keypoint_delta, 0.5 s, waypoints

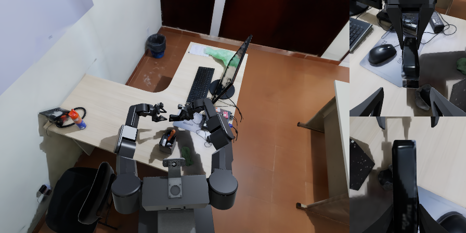R 35 1184 758, -67 74 -7, -8 2 100, 29. L -72 1152 752, 82 56 9, 10 1 -100, 57. Camera 1321, 0 84 54, 100 1 0

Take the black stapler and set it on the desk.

R502493502498502530502501473 L506500500501499503502501494
